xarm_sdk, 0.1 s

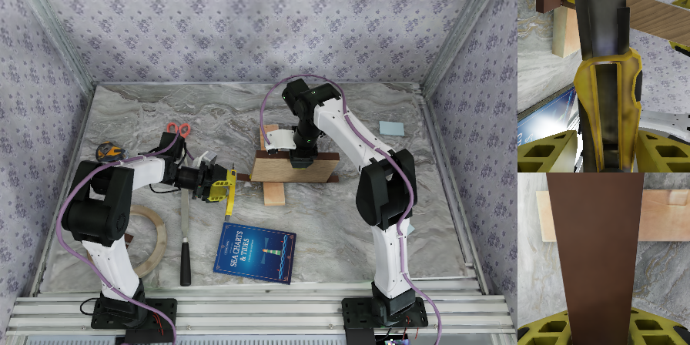R 374 -102 127, -1 13 -99, 100 5 0, 22. L 299 80 108, -11 -95 -28, 28 -30 91, 35. Camera -144 3 971, 49 0 -87, 0 -100 0
right.set_servo_cartesian([374.1, -101.5, 127.4, -179.9, -7.3, 92.6])
right.set_gripper_position(201)
left.set_servo_cartesian([298.9, 79.8, 107.7, 107.1, 17.4, -1.4])
left.set_gripper_position(324)

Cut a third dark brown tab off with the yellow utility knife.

right.set_gripper_position(0)
left.set_servo_cartesian([295.7, 64.6, 115.4, 103.0, 16.0, -5.6])
left.set_gripper_position(0)
